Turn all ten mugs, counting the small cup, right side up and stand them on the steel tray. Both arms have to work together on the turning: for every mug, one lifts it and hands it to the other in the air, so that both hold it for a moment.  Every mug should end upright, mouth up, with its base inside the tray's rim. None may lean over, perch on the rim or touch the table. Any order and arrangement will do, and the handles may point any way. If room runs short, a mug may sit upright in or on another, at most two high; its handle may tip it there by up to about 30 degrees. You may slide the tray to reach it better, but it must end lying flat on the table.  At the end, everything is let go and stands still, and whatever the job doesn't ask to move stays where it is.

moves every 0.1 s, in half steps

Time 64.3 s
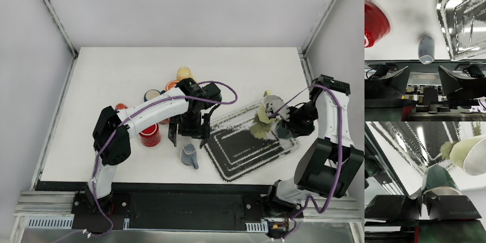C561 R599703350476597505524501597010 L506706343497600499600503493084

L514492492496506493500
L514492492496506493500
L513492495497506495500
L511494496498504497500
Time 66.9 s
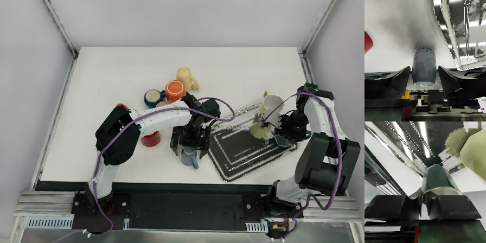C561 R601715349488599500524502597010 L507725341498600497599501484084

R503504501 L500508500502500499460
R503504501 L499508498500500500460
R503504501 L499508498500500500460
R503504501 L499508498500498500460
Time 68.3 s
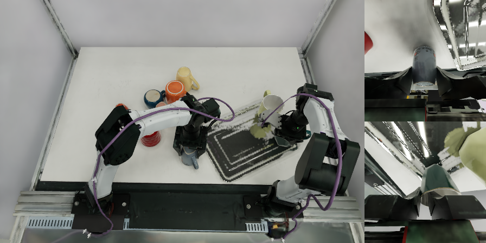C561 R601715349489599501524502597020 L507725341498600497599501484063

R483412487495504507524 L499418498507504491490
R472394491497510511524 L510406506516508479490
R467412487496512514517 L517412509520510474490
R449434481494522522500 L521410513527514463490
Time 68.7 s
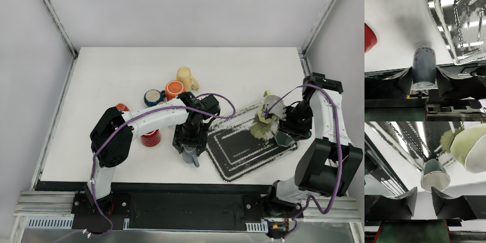C561 R600702350488599503527501596044 L508717341504600501598496482063

R437448484496528528500 L522420515531514458490
R426452488496534533500 L524428516534516452490
R420454494497538534500 L531424521539516447490
R417458493494540538500 L539420523540518442490
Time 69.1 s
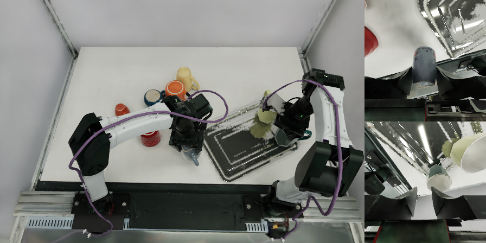C561 R592697349477597503540506591044 L508712341521597511595483475063

R415460494493542539500 L543416526541518439490
R414462495491540540500 L546414527542518438490
R411462499488540539500 L545412529542516438490
R408460501487538540500 L545408529541516436490
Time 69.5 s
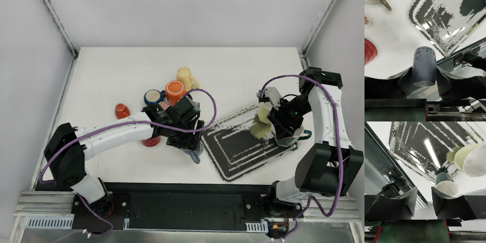C561 R584695348465594504552516584044 L509708341539590521589469466063

R407458504485536541500 L546404531543516435490
R405458505483536542500 L547400533545518434490
R405458507481534543500 L547394533545518434490
R403456508478532545500 L546388535547516433490
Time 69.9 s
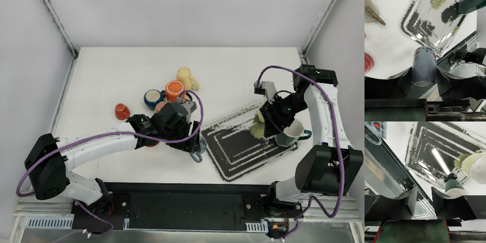C561 R571691348450587505562531572044 L510703341560574529577456454063

R403452508478530545500 L548382534548516432490
R403448508473530546500 L546378531550516431490
R405442507473528546500 L546372531550518431490
R406434506472528547500 L542366529552518430490
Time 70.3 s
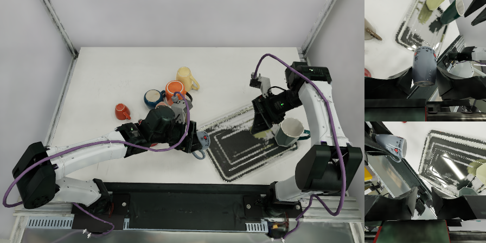C561 R560685348437578504564548560044 L513699342576556534564448443063

R408430505472526547500 L541360527554518429490
R410424504470524548500 L538358522555518428490
R411418503470522548500 L535354516555518428490
R416414503469522546500 L530356515555516428490
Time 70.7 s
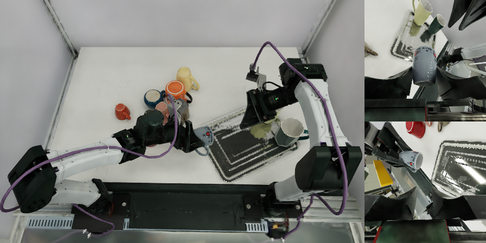C561 R549677348425566503560565546044 L516694344588534534548445431063

R419410504469520546500 L527358514554516429490
R423406503467518547500 L522354510555516428490
R427402506467518547500 L517352506555516428490
R432398507467516547500 L512352500555516428490
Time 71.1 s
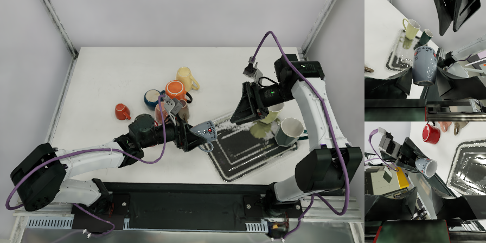C561 R540667347416554501552581529044 L518687344594509531532447421063

R435396508467512547500 L504350495555516428490
R446404506469510542500 L504354495551512433490
R456416507467510535500 L502360496547510438490
R470440508476506526500 L498376497538506450490
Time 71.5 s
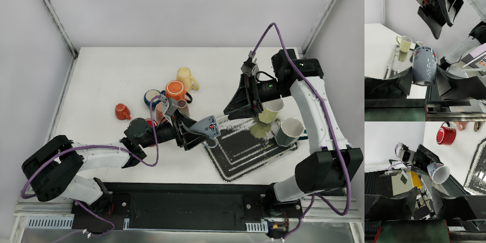C561 R534658347409542500541590512044 L520680344596487525517455412063

R479456508484504521500 L493392495530502459490
R483466507493500516500 L489406497523500468490
R486472508499498514500 L488418500519500473490
R488476507501496513500 L491428501516500476490
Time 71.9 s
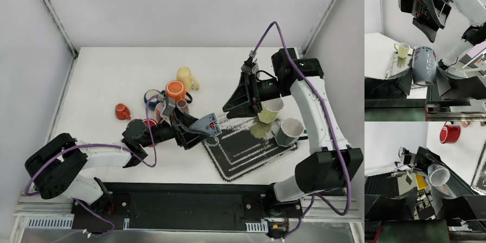C561 R533655347408539500539592506044 L521675344595479523513458410063

R488476507503496512500 L491432501515500478490
R490480506503496510500 L492438502514498480490
R493486504501498506500 L494446501513498483490
R497492502 L496456500511498487490
